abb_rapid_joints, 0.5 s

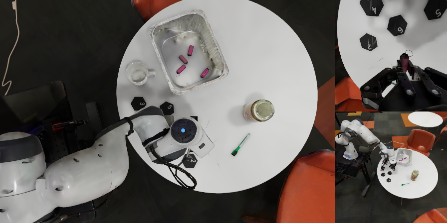R joints -24 38 16 -108 -27 153 31, 668 -93 137, 17 -7 -98, 33 94 -1, 19. Camera 564 -71 1207, 2 9 -100, 96 -28 0
MoveAbsJ [-23.7,38.3,16.1,-108.0,-27.3,153.1,30.7], vmax, fine, tool0;
g_MoveTo 19.1;

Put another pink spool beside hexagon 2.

MoveAbsJ [-30.9,40.0,15.8,-110.6,-28.0,159.1,22.8], vmax, fine, tool0;
g_MoveTo 0.0;
